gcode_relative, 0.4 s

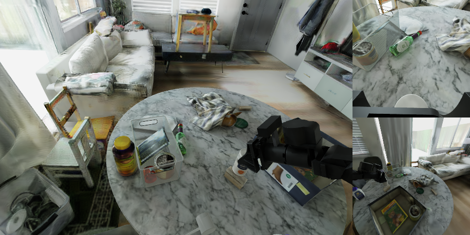R 423 18 138, 83 6 -55, 7 -100 0, 46. Camera 295 453 604, 59 -51 -63, -61 -79 6

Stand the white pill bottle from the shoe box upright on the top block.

G91 G1 X-0.4 Y0.0 Z-0.7 A0.0 B0.2 C0.0 S35.5
